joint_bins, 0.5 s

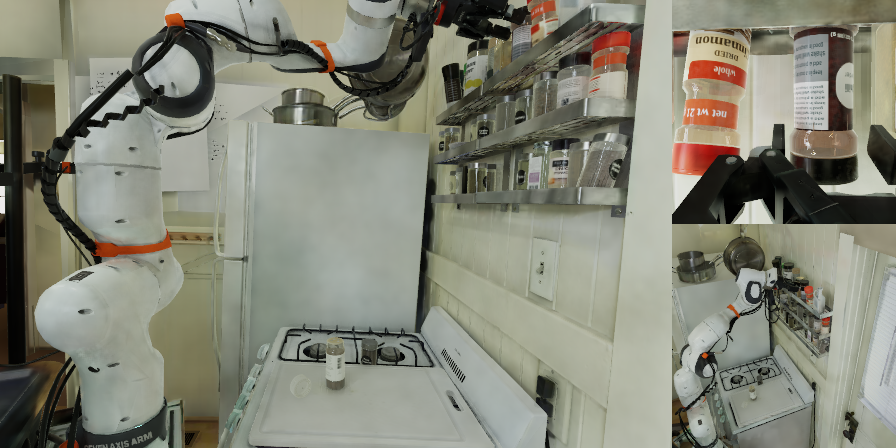R joints -23 -1 18 -71 -35 134 34, 666 -125 830, 82 -49 -31, 51 86 0, 57. Camera 76 -599 473, 43 90 -8, 90 -43 5

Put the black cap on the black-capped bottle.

129 141 128 143 125 126 126 170
